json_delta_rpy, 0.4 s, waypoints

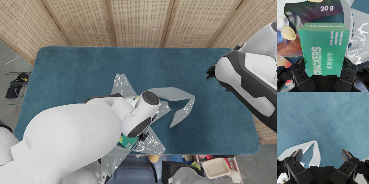R 440 -324 271, 0 0 -100, -52 -85 0, 85. L 208 43 69, -32 19 -93, -56 -83 2, 72. Camera 139 16 881, 35 2 -94, 8 -100 1

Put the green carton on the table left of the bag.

{"right": {"position": {"x": -0.7, "y": 2.9, "z": -0.7}}, "left": {"position": {"x": 11.1, "y": 6.2, "z": 71.7}, "rotation": {"roll": -0.7, "pitch": -2.4, "yaw": -0.7}, "grip": 0.38}}
